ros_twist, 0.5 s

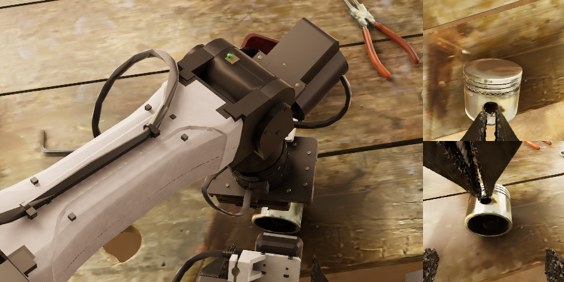R 189 -35 63, 82 -31 -47, -35 -94 2, 85. L 258 -51 76, 2 -13 -99, -34 -93 12, 10. Camera -2 6 761, 44 0 -90, -17 -98 -8

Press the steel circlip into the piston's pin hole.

right_twist: {linear: {x: 0.000, y: 0.000, z: 0.000}, angular: {x: 0.00, y: 0.00, z: 0.00}}
right_gripper: {position: 0.086}
left_twist: {linear: {x: -0.004, y: 0.003, z: -0.052}, angular: {x: 0.10, y: 0.08, z: 0.00}}
left_gripper: {position: 0.004}
